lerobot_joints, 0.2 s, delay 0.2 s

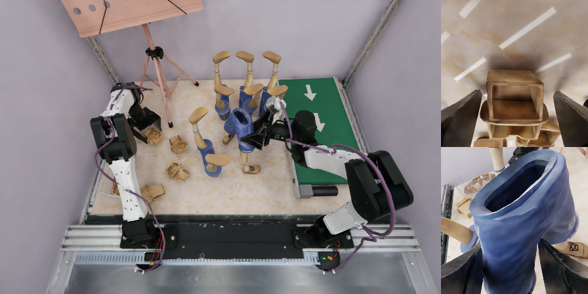R joints 20 90 40 50 -55 17, 316 -43 200, 27 96 1, 92 -25 -29, 59. L joints 10 138 118 -70 0 -40, 437 362 17, -1 0 -100, 77 -64 -1, 80. Camera -117 19 860, 50 3 -87, 0 -100 -4
{"right_j1.pos": 19.6, "right_j2.pos": 89.9, "right_j3.pos": 39.9, "right_j4.pos": 50.2, "right_j5.pos": -54.9, "right_j6.pos": 16.8, "right_grip.pos": 63, "left_j1.pos": 10.4, "left_j2.pos": 138.4, "left_j3.pos": 118.4, "left_j4.pos": -70.3, "left_j5.pos": 0.4, "left_j6.pos": -40.2, "left_grip.pos": 86}

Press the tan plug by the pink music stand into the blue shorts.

{"right_j1.pos": 19.6, "right_j2.pos": 89.9, "right_j3.pos": 39.9, "right_j4.pos": 50.2, "right_j5.pos": -54.9, "right_j6.pos": 16.8, "right_grip.pos": 20, "left_j1.pos": 10.3, "left_j2.pos": 138.4, "left_j3.pos": 118.8, "left_j4.pos": -70.2, "left_j5.pos": 0.5, "left_j6.pos": -40.2, "left_grip.pos": 82}
